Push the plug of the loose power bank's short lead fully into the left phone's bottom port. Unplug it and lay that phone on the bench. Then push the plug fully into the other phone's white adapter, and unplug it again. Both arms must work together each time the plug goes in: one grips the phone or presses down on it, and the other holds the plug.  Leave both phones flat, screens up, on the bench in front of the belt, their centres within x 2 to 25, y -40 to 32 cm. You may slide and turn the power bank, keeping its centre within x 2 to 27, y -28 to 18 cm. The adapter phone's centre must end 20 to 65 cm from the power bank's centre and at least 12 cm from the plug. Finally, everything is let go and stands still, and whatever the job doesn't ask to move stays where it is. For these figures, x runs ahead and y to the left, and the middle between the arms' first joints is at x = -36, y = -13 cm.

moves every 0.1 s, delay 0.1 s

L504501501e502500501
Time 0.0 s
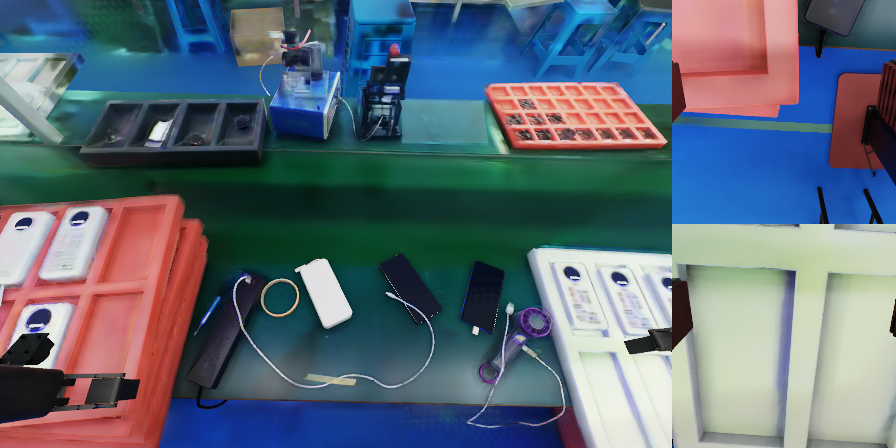C560 R646647267498600499600502500087e673614221 L421616250500600503600500504087e385590223

L517504508498499497500e507500506
L533510513495499495500e514500510
L547515518493498495500e521500515
L558519522492497495500e528498519
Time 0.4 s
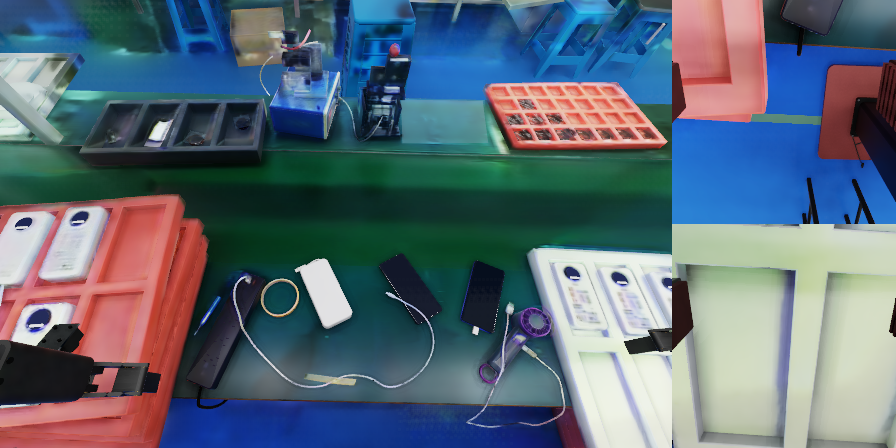C560 R646647267498600499600502500087e673614221 L432621253504600496600496506087e389590226

L567524526492495495500e533497521
L572529529492494496500e538496522
L574532531493493497500e542494522
L573536534495491500500e546491521
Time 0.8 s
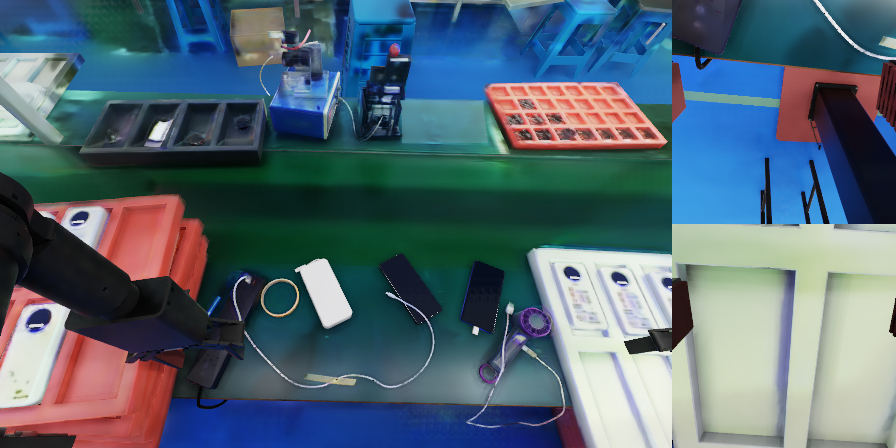C560 R646647267498600499600502500087e673614221 L463635266511598483598492518087e405588235

L567539536497490502500e548489520
L560539539500490504500e548487517
L551537542503491505500e547485514
L541534544506491506500e545485511
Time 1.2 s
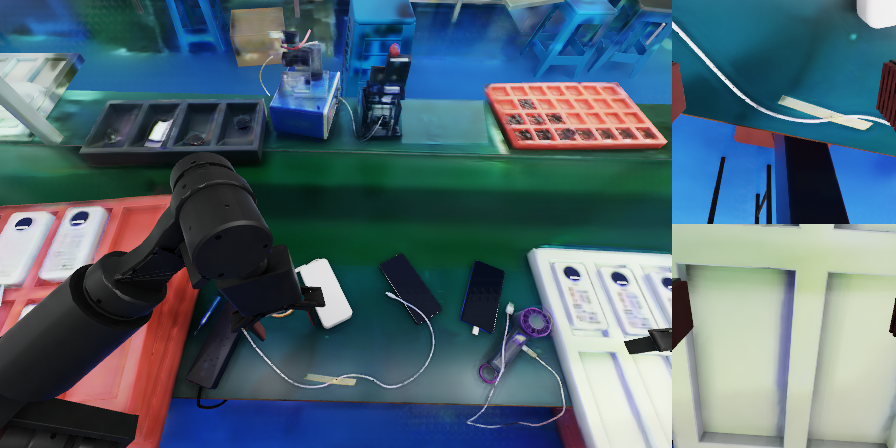C560 R646647267498600499600502500087e673614221 L485651281508598485595497532087e423584241

L531528545508491506500e541485508
L523521543509493506500e536486506
L516514539509494505500e530488504
L510508531508496504500e523491502
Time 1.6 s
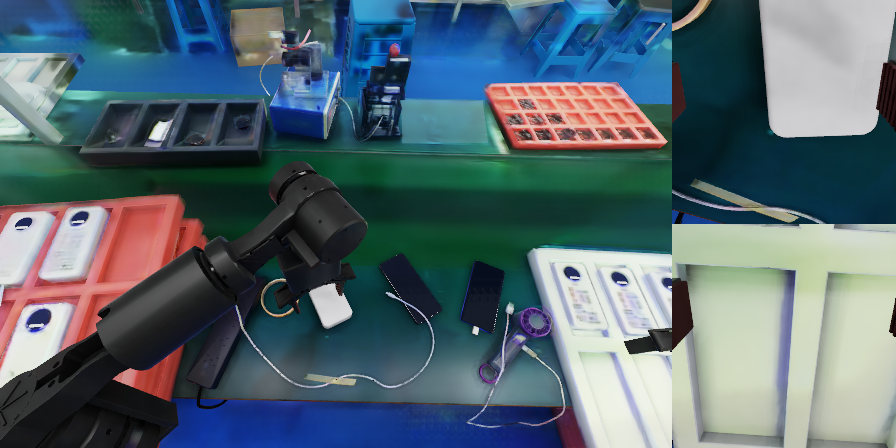C560 R646647267498600499600502500087e673614221 L493661296502600496591500542087e435580244

L506503520505498502500e514494501
L503499510e507496501
L502497505
L502497504
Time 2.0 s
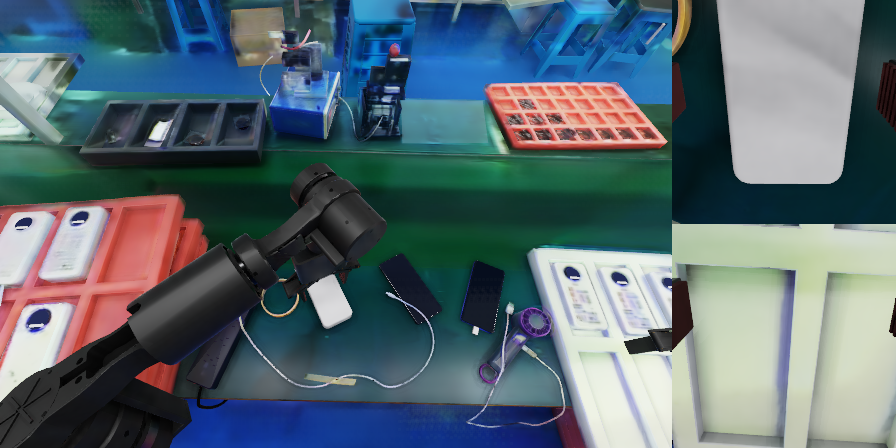C560 R646647267498600499600502500087e673614221 L493661299500600498590501543087e438579244

L502497504
L502497504
L502498503
L501499502
hold
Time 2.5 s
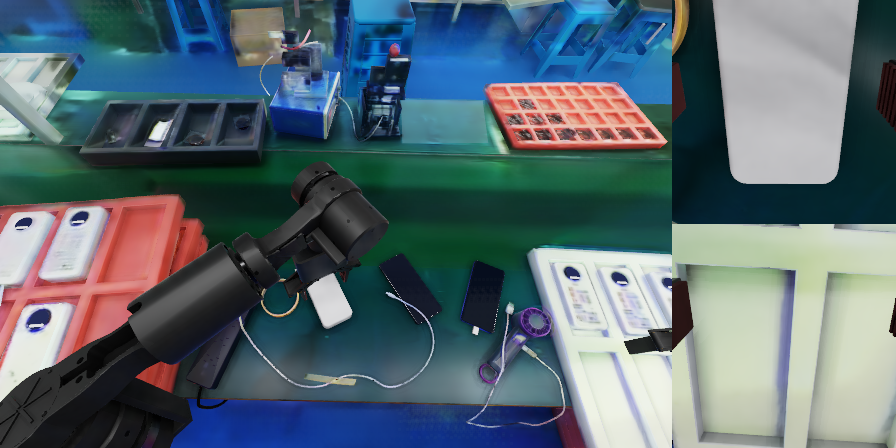C560 R646647267498600499600502500087e673614221 L494661300500600498590500543087e439579244

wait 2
R497501502e499500501
R487503508501498501500e495499503
R473505516502496502500e490498506
R459507523503494504500e484496510
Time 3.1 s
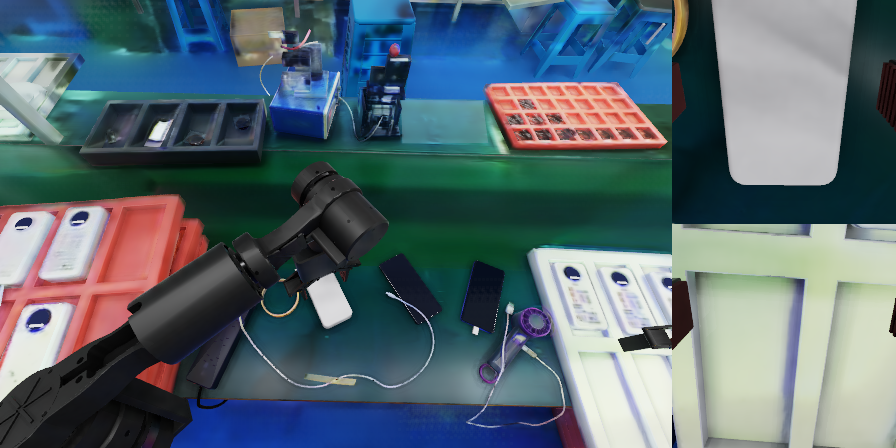C560 R641648271497600500600503503087e671613223 L494661300500600499590500543087e439579244

R446508528503493504500e479495513
R436510530504492504500e476492515
R426510530505490504500e473490516
R421511528506490504500e471488516
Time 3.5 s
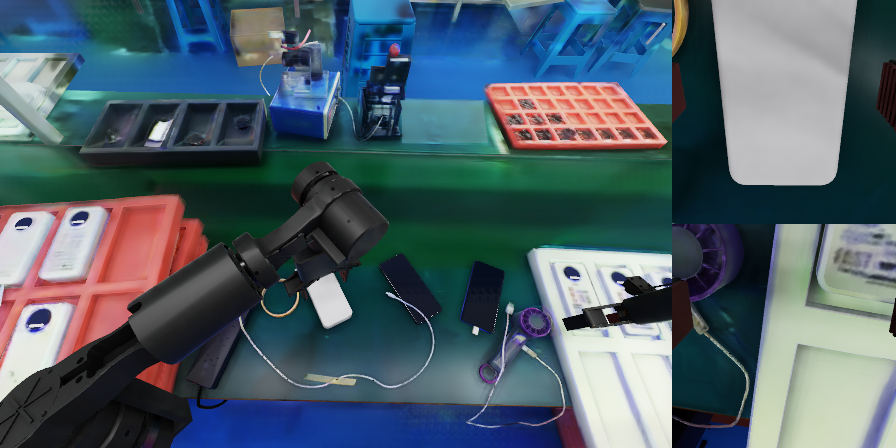C560 R612653284490599507598509516087e661610229 L494661300500600499590500543087e439579244

R417510526507490503500e470486516
R417510522507489502500e470483516
R418510518508489501500e470481516
R424509515509490501500e472480514
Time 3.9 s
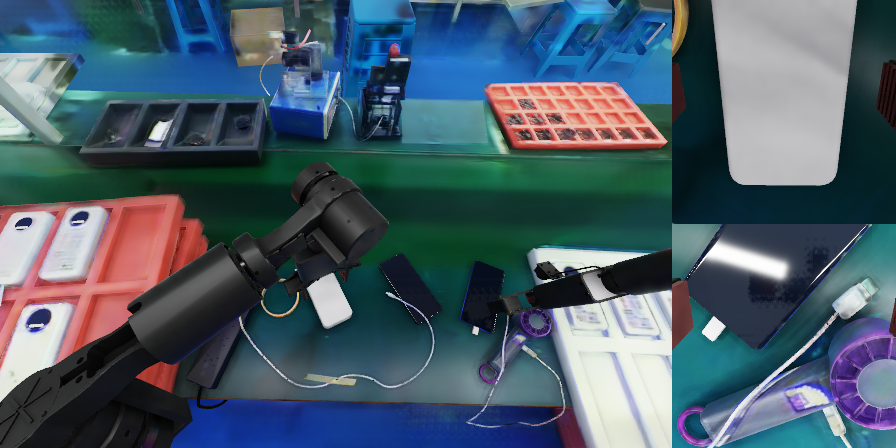C560 R578658293485598516595510530087e649603235 L494661300500600499590500543087e439579244

R431509513510490500500e474479513
R439508512510491499500e475479511
R448507511509492499500e477480510
R458505510508493499500e481481508
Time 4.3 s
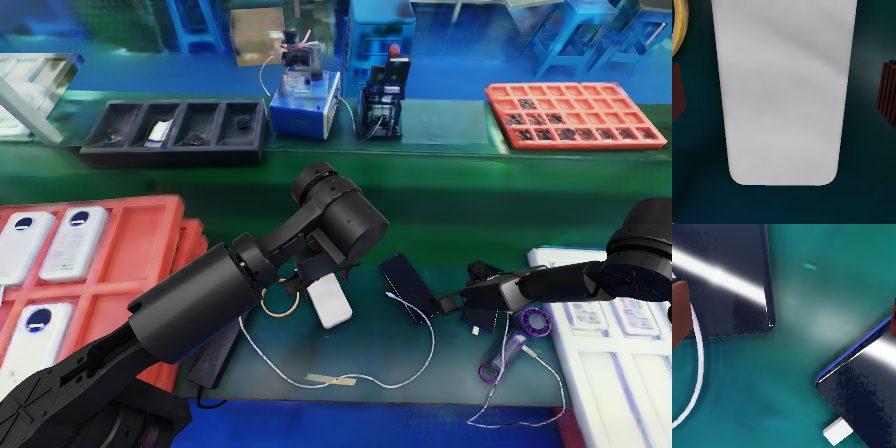C560 R555661298483595526591505542087e641596239 L494661300500600499590500543087e439579244

R468503509508494499500e485484506
R478502507506496499500e489488504
R487501504504498499500e493492503
R495500502e497496501
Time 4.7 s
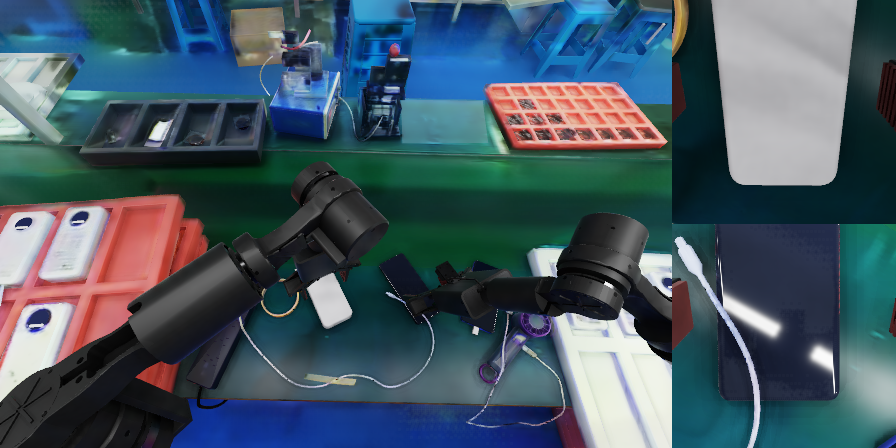C560 R547662300482593532589501546087e637592241 L494661300500600499590500543087e439579244

hold
hold
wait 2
R498501503 L500502500
R496503506 L501504499
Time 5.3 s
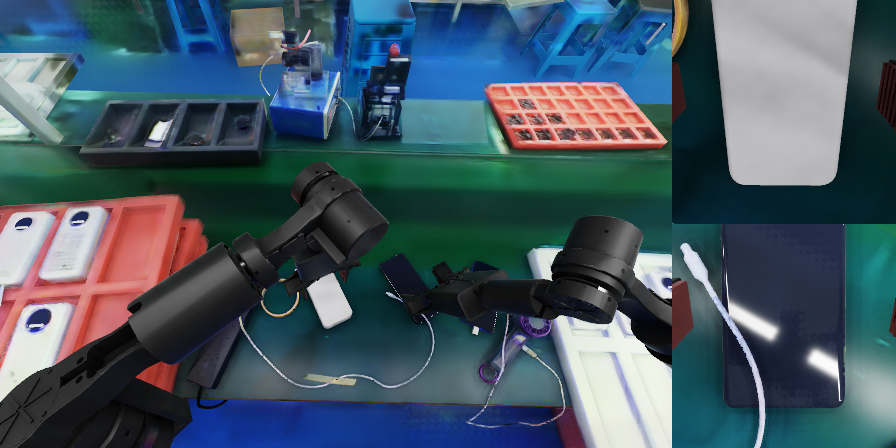C560 R547662301483593533589500546087e635591241 L494661300501600499590500543087e439579244

R494504509 L501506499
R493504510499499500500 L501507499
R493504510 L501507499
R493504510 L500507499
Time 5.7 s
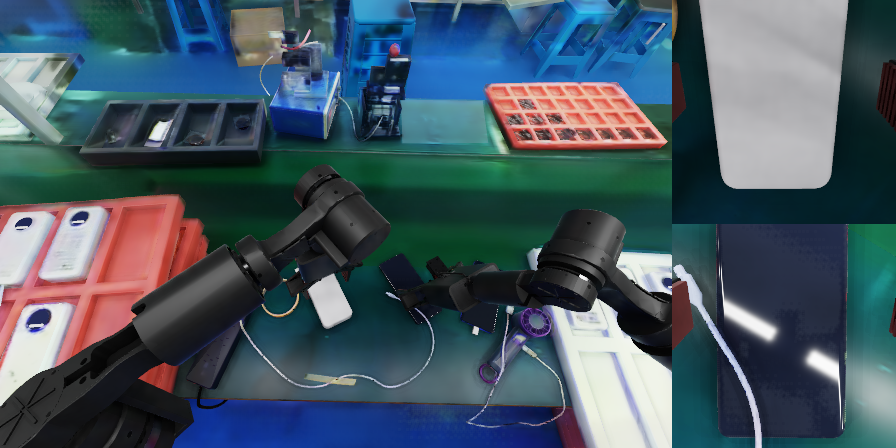C560 R544665305483593532588500547087e632590241 L495663300501600500590500543087e439579244

R493504509 L500507499
R494503508 L500507499
R496502506 L500505500
R496502505 L499504500
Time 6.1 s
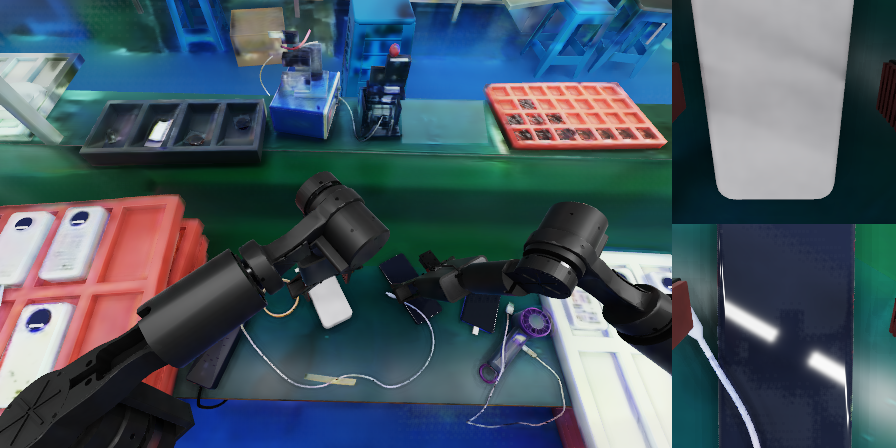C560 R542666308483593532588500547087e628589240 L495665300501600499590500543087e439580243

R496502506 L500505499
R495502506500499500500 L500505499
R497502504 L500503500
R498502503 L499503500
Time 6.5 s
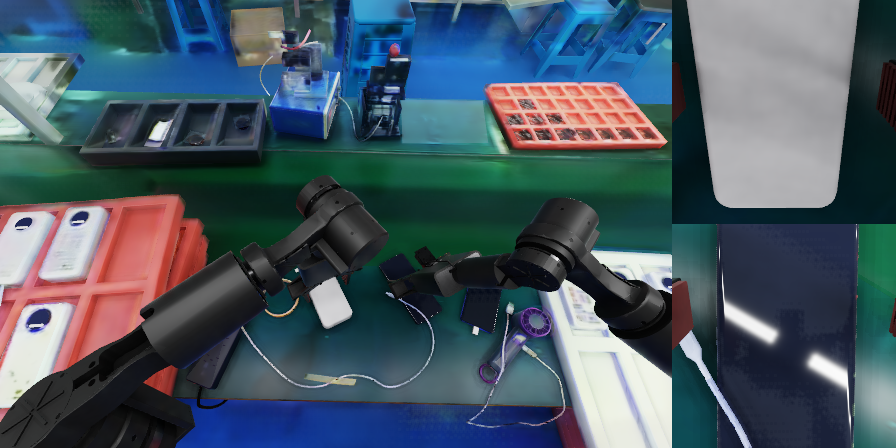C560 R541667310482593532588500548087e626589240 L495667300501600499590500543087e439581243

R497501504 L500503500
R496501504 L500504500
R497501504 L500504500
R498502503 L499503499
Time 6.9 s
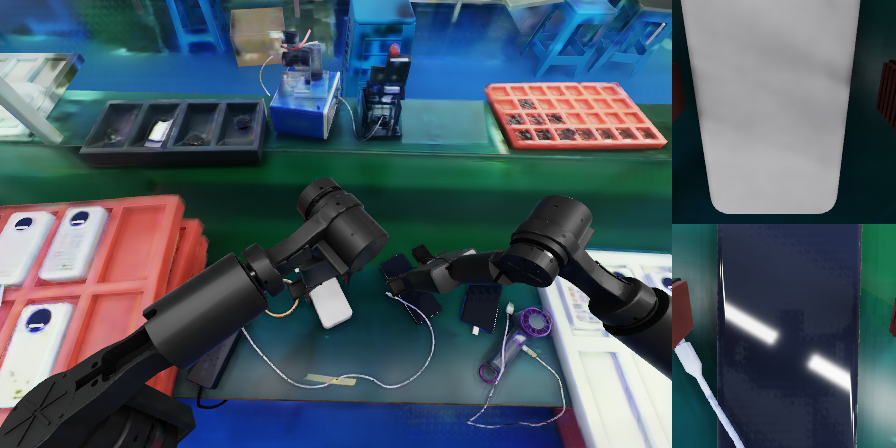C560 R540667311482593532588500548087e624588240 L495668300501600499590500543087e440581243

R498502502 L500502499
R498503502 L500502500
R499503502 L500502500
R499502501 L500502500
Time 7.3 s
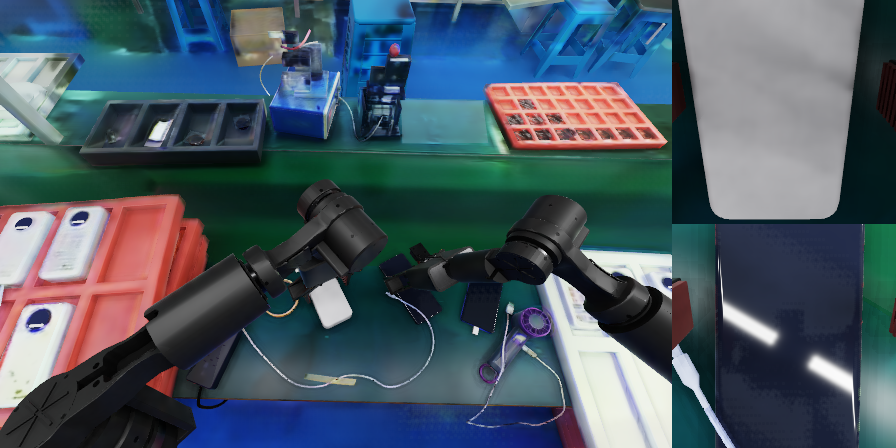C560 R539668312482593532588500548087e623588240 L495668300501600499590500543087e440582243

R499502501 L500503500
R499502501 L500502500
R499502501 L499502500
R499502500
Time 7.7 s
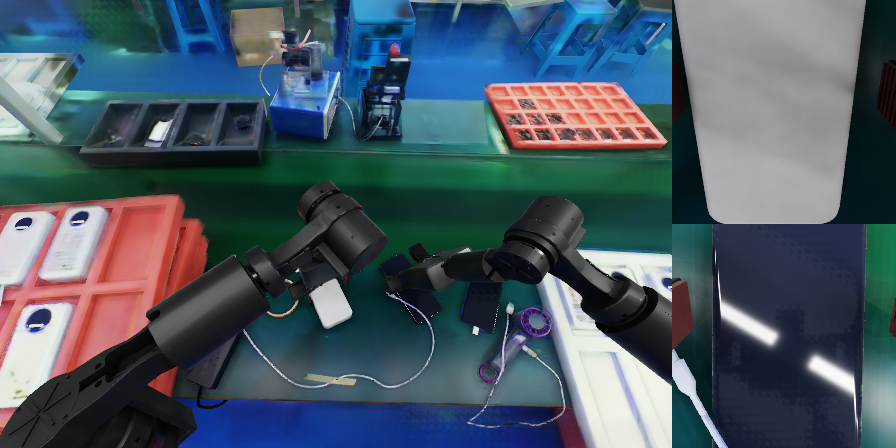C560 R539669313482593532588500548087e622588240 L495669300501600499590500543087e440582243

R499502500 L500502499
R500502500
R500502500 L500501500
R500502500 L500502500
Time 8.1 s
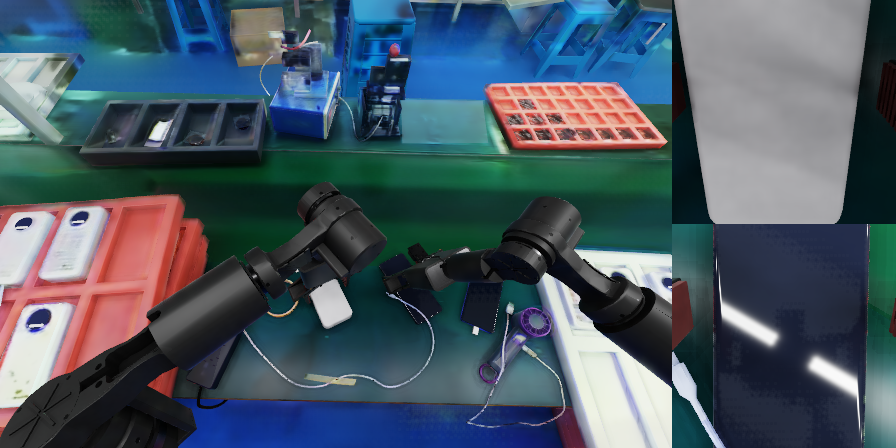C560 R539669313482593532588500548087e622588240 L495670300501600499590500543087e440582243

R500503500
R500503500 L500502500
R500503500
hold
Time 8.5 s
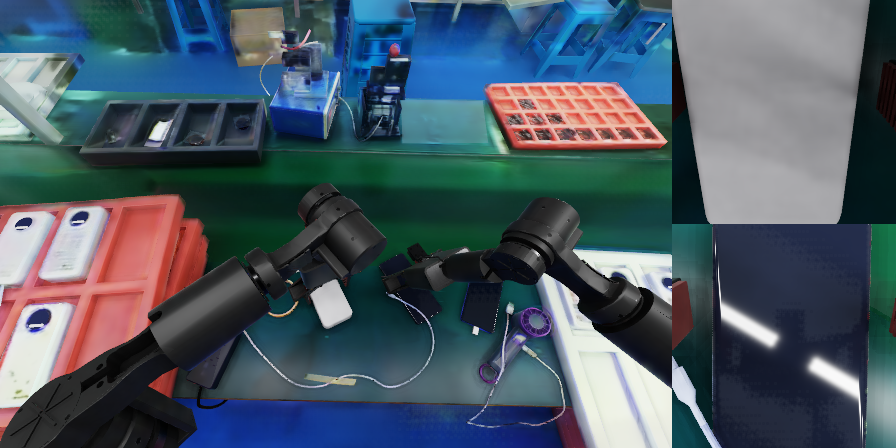C560 R538670313482593532588500548087e622588239 L495670300501600499590500543087e440583243

hold
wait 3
R500501499 L500500500500500500474
R501502498 L500500500500500500474
R501501498500500500472 L500499496500506500480
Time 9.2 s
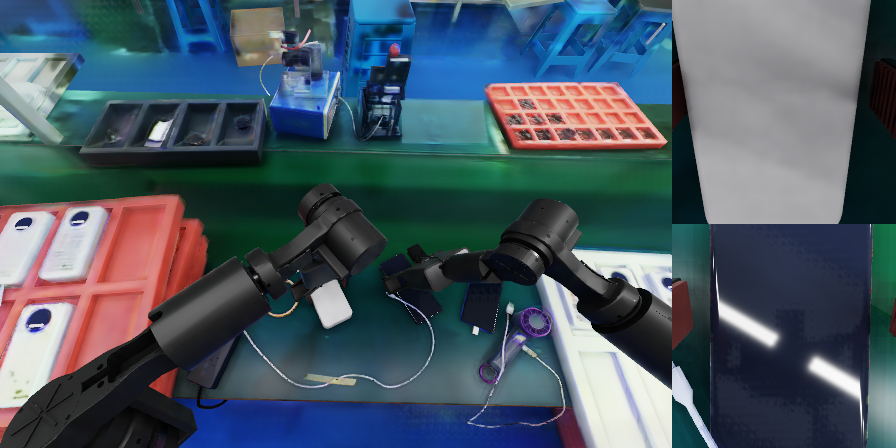C560 R538671313482593532588500548087e622589239 L495670300501600499590500543070e439583243

R501500499500500500472 L500498493500513500491
R500500500500500500479 L502499492500516500491
R500501500500500500487 L504500492500517500491
R500494500504500502487 L504500493500516500490
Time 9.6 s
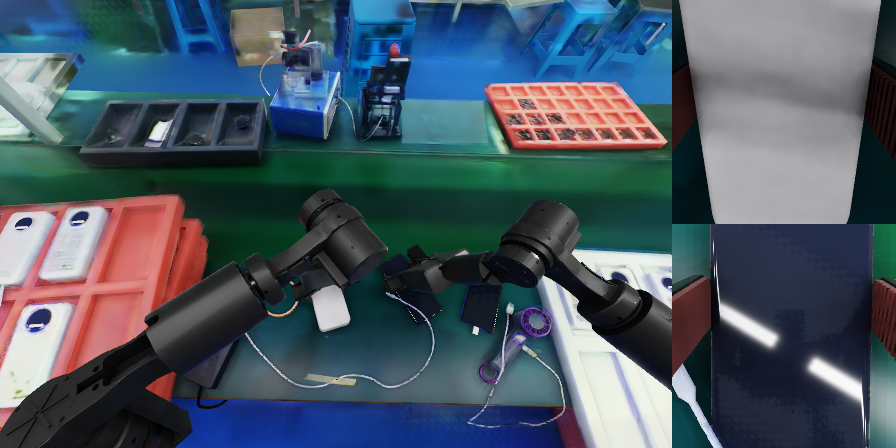C560 R538671312482593532588500548072e624590239 L496670297500600499598500522070e438583243

R500487501508500504487 L504500493500513500490
R500487501508499504490 L503499494500511500490
R501487502509499505490 L503499495500512500490
R501486503511499506490 L504500495500513500490
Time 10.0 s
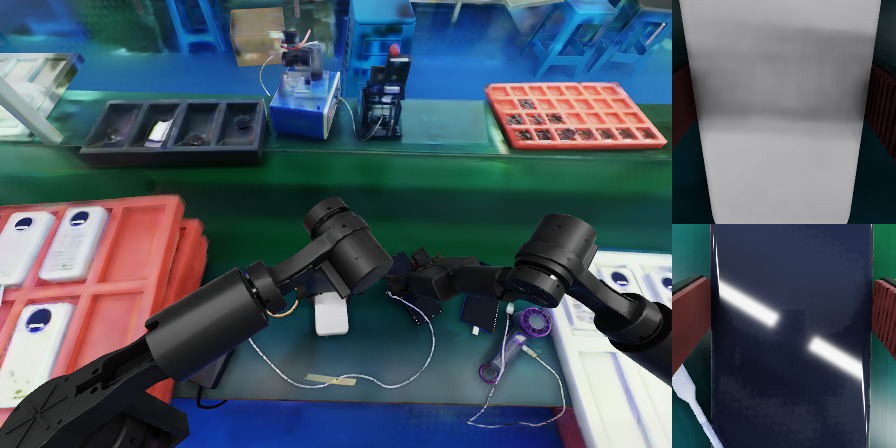C560 R538665313475586544588501548072e633594239 L497670295500600499600500501070e438584242

R502487503510499505490 L504500494500512500490
R503488502511500505490 L504500494500513500490
R502486502513500506490 L504500493500515500490
R501490501509499504490 L503499495500510500490
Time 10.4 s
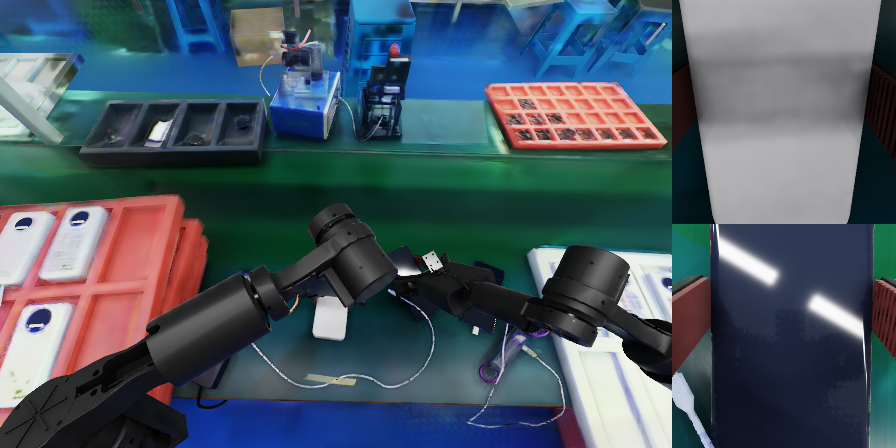C560 R539660313469576556588501548072e643598238 L499670292501600500598499481070e437584242

R502494504506499503490 L503499495500511500490
R501494508506500503490 L504500493500516500490
R499496510504500502490 L505500492500518500490
R499499512 L505500492500518500490
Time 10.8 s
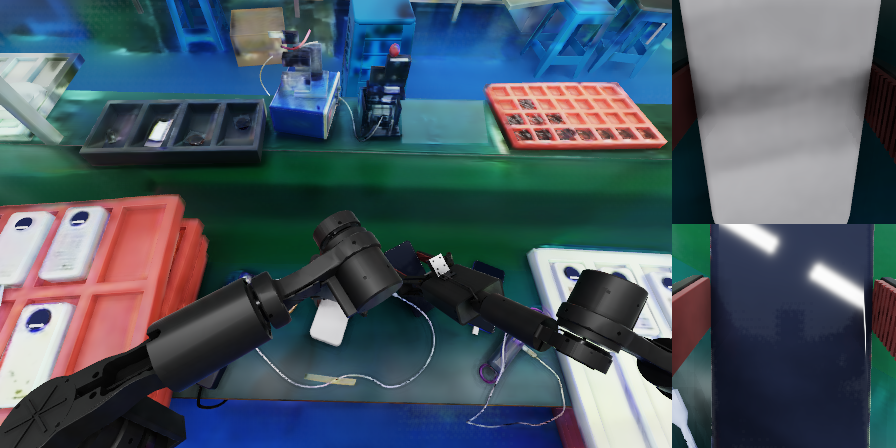C560 R539659316466572561587501548072e646600237 L501670290501600499592499462070e437584242

R498499514 L505499492500518500490
R498499514 L505499492500518500490
R497500513498500499490 L505500492500518500490
R497501511495500497490 L505500492500517500490
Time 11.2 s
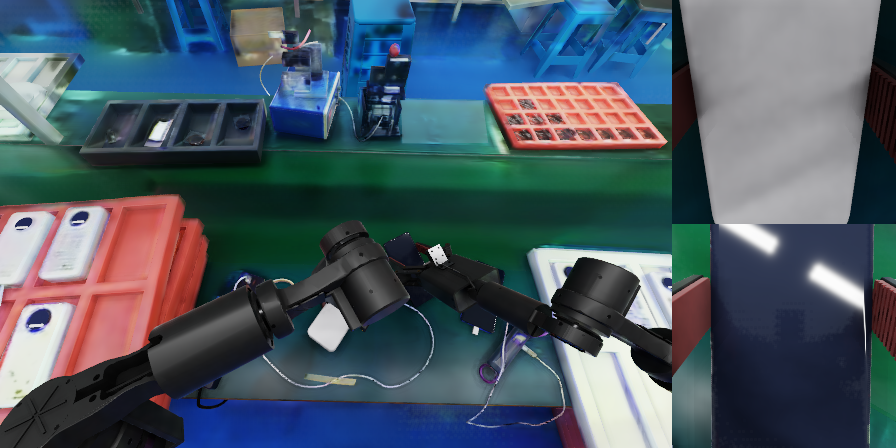C560 R539659322467572560587500548072e643598238 L503670287500600499578499438070e437584242

R497501508492501496490 L505500492500517500490
R498502505489502495490 L505500492500518500490
R502502502491505496490 L505499492500518500490
R506500500494509498490 L505499492500518500490
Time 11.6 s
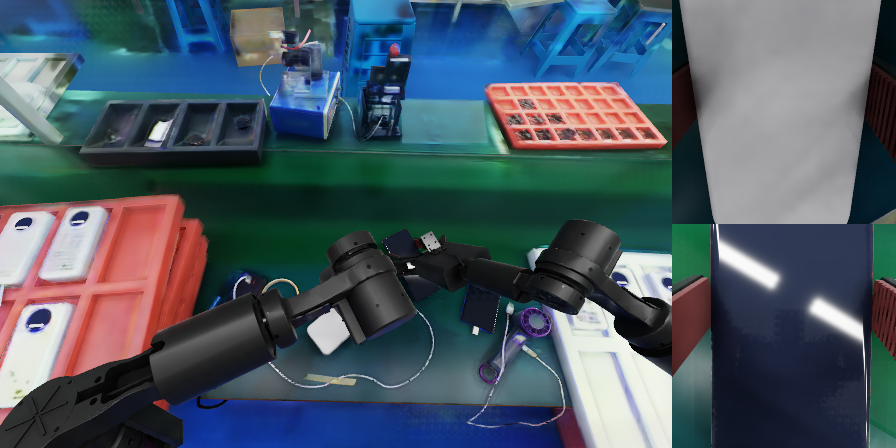C560 R540660324475582551590500544072e635593240 L505670283500600499556499417070e437584242

R510502499496510498490 L506500492500518500490
R511502499497510498490 L506500492500518500490
R512502499497510499490 L505500492501519500490
R512502499496510499490 L506500491500519500490
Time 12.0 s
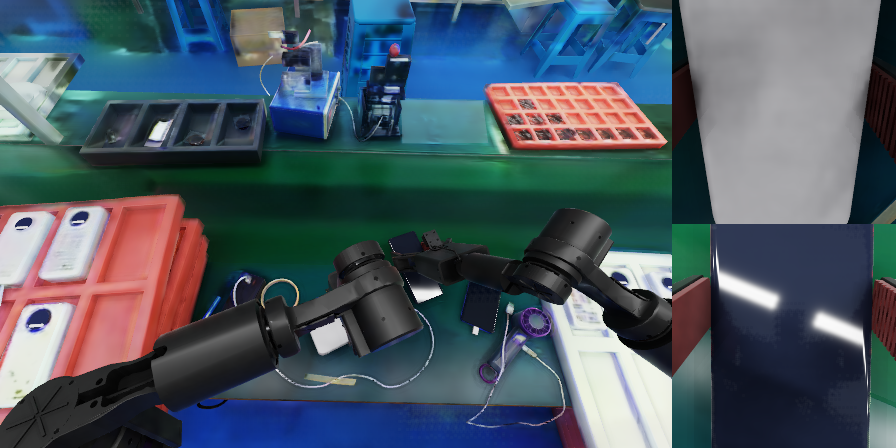C560 R545662323485585550596500530072e630591240 L507670280500600499532500405070e437584242

R513502499496510499490 L505499492500518500490
R512502498497510499490 L505499492500518500490
R513502498497510499490 L505500492500518500490
R512502498497510499490 L506500492500518500490
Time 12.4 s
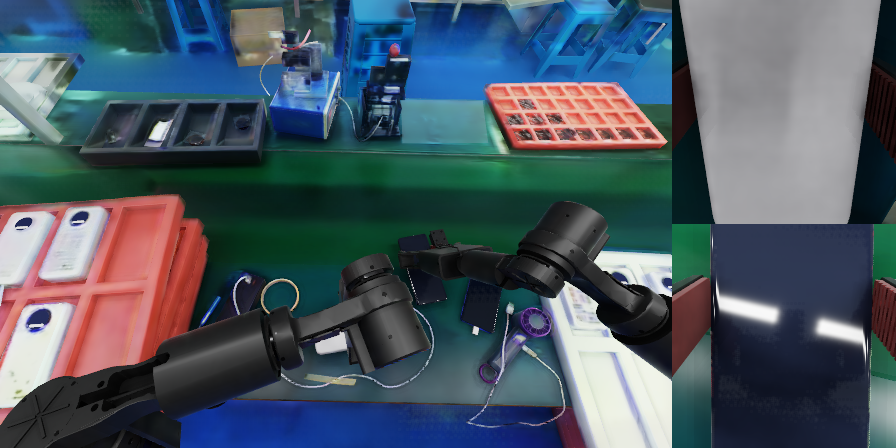C560 R549663323492588548599500517072e627589240 L508670277500600499509499400070e437584242

R512502499497510500490 L505500492500516500490
R512502499496510500490 L505500492500515500490
R513502499496511500490 L503500495500509500514
R513502498497511500490 L501500498500502500509
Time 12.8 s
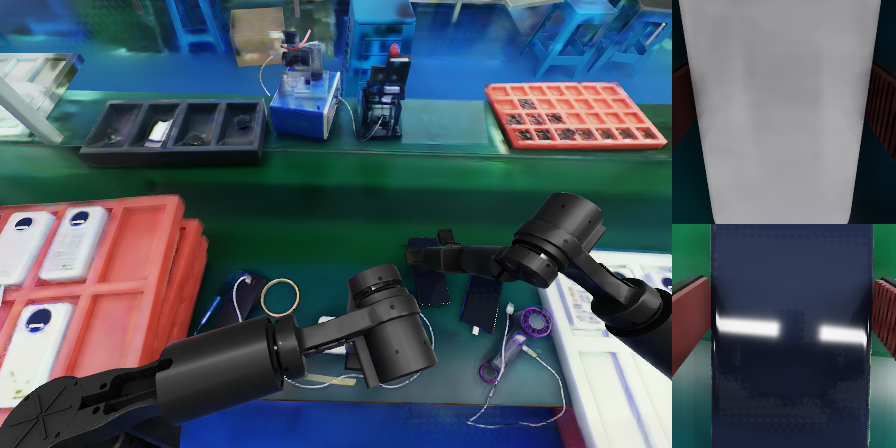C560 R556664322500590543600500499072e623588240 L510670275499600500489500401073e438584242

R513502498497510500490 L505500499500500500507
R513503498496510500490 L509500499
R513503498496511500490 L512501498
R513502498497511500490 L513501498
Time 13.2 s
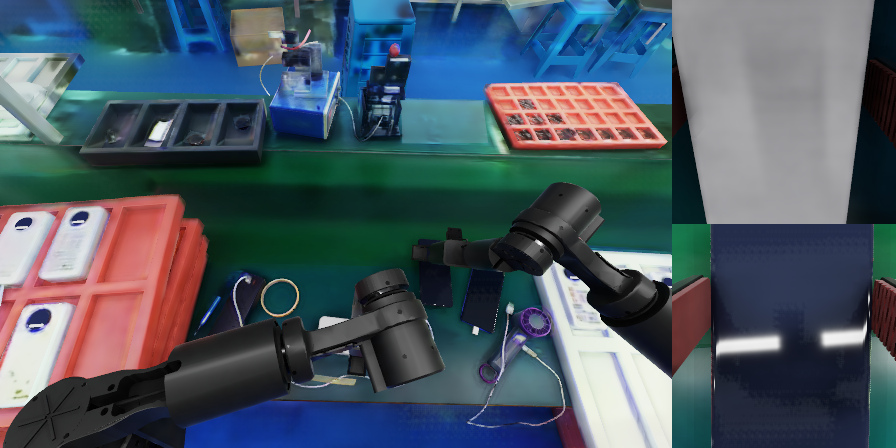C560 R561665321507592538599500483072e621586240 L513671274499600499488499401077e441584242

R513501498498510500490 L513501498
R513500498499510501490 L513501498
R513499498499510501490 L513501498
R513499498500510500490 L513501498
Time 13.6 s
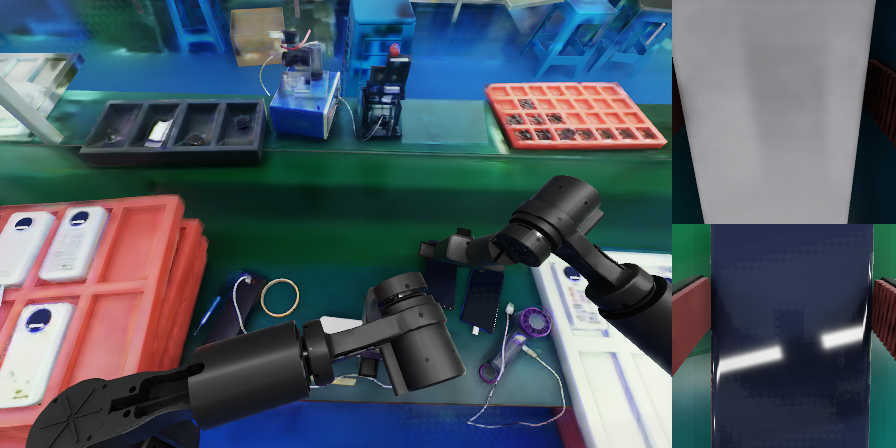C560 R566665320511593535595500468072e620585240 L518672273499600499488499401077e446583242

R513499499500510499490 L514501498
R512499499500509499490 L513501498
R508499499500506500490 L508500499
R507500499500506500490 L506500499
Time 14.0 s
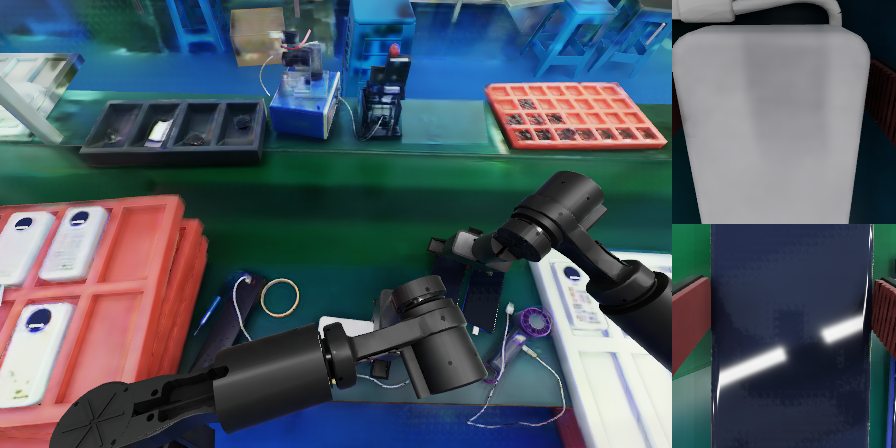C560 R571665320516593533591499458072e619585240 L522672273499600499489499401077e450583241

R508499499500507500490 L507501499
R509499499500507500490 L507501499
R508500499500506500490 L504500499
R507500499500505500490
